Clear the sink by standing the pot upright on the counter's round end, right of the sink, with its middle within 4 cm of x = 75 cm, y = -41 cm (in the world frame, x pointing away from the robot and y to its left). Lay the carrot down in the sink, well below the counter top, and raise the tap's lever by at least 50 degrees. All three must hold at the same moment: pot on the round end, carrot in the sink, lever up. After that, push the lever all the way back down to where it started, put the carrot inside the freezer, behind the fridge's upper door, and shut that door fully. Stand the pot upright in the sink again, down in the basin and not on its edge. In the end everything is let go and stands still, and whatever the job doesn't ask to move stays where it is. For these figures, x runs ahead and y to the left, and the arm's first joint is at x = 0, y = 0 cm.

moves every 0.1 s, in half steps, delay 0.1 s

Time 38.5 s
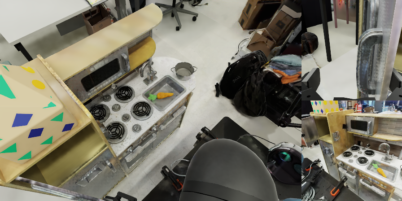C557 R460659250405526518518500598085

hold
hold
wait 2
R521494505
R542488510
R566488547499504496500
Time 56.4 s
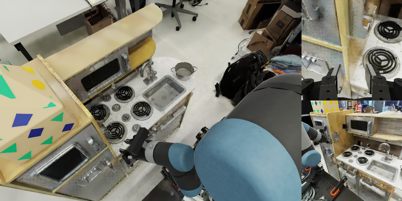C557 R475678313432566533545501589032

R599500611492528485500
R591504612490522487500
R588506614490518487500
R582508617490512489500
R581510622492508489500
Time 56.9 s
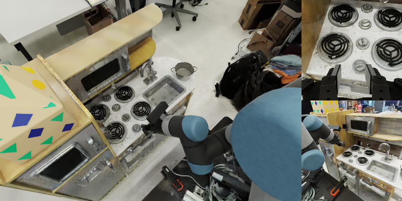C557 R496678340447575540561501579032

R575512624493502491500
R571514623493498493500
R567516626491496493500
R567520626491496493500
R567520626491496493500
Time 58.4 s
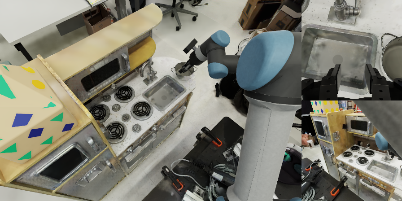C557 R544688428460589522556505582032

R567526624491496493500
R567528624491496493500
R567528624491494493500
R555556611491496493500
R545584599491496493500
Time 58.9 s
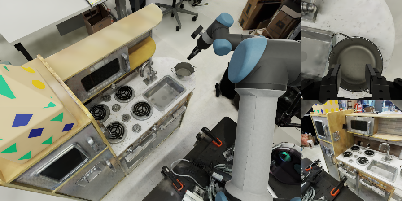C557 R560692458464592514554508584032

R521604558493498497500
R504602528
R494566503
R496532501
R495510497
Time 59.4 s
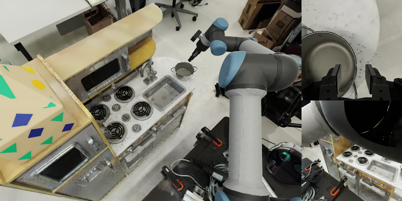C557 R564709469466593511553509584032

R495510497
R495510497
R497508496
R497504496
R498504498
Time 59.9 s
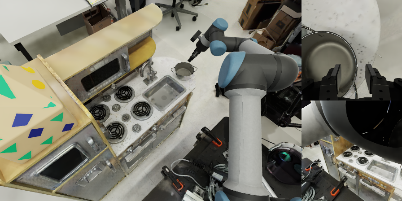C557 R564709469466593511553509584032

hold
hold
hold
hold
R496520501
R492542503
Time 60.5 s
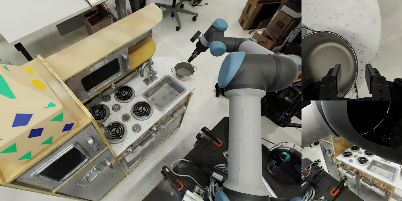C557 R564710469466593511553509584032

R489566506
R487574508
R491560507
R495542505
R498518502500500498468
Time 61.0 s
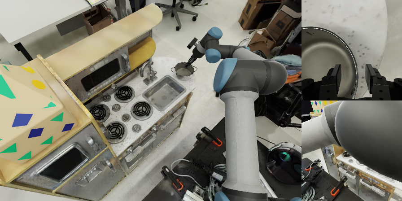C557 R561724470466593511553510584032

R498508502500500498468
R500500502500500500469
R500500502502500500484
R500500502502500500494
R502500502500500500494
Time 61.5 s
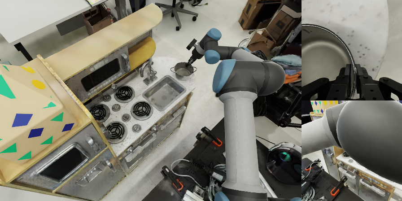C557 R561725470466593511553509584006

R502500500500500500494
hold
hold
hold
hold
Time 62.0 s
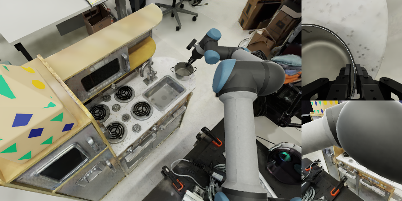C557 R561725470466594511553509584006

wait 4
R490476489500498500494
R481454479500496500494
R441458444500488500494
R411476416500482500494
R387490395500478500494
R388488397502478502494
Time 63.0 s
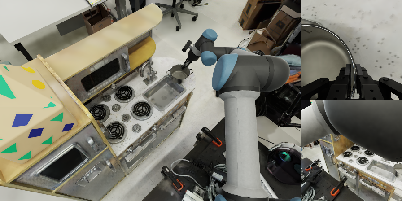C557 R550721458466594507546510588006

R386488398502476502494
R386488396502476502494
R412520422502482500494
R438554447502488500494
R471588480
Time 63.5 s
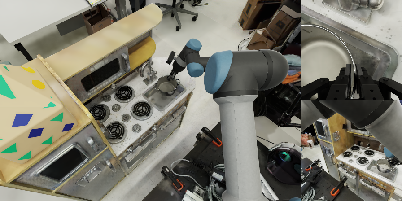C557 R527723436465594502531510595006

R486600490
R496582501
R496556501
R496524503502500502522
R498510500502500502522
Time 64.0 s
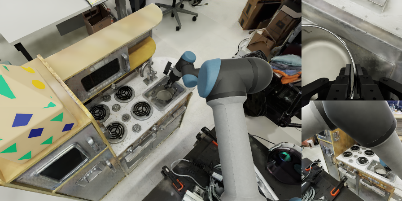C557 R525741434465594501529510595006

R498500500502500500522
R498500500500500500511
R498498502
R496496503
hold
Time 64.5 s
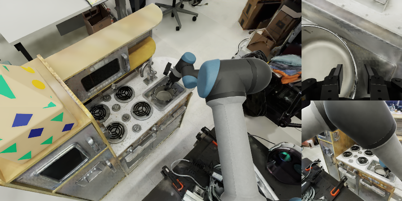C557 R525741434464593502529509595028

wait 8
R500476500
R500452500
R502416498
R505400493
R518388473500500500524
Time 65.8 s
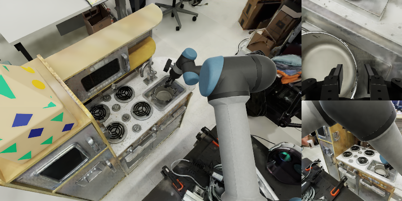C557 R525732434464593502529509595028

R530390455500500500524
R538390442500500500540
R540392442500500500531
R535408448500500500533
R530424457500500500520
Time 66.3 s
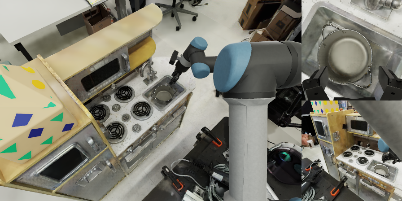C557 R532705422465594502529509595073

R517460475500500500512
R508482489
hold
hold
hold
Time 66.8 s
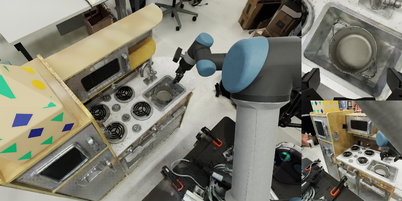C557 R534700419465594502529509595085

hold
hold
hold
hold
hold
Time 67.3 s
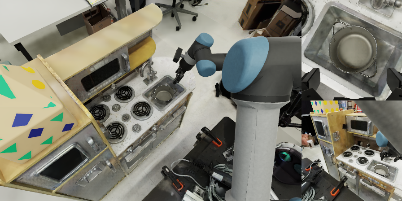C557 R534700419465594502529509595085

hold
hold
hold
hold
hold
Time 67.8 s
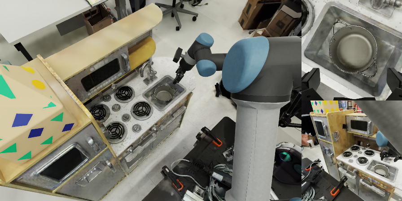C557 R534700419465594502529509595085

done
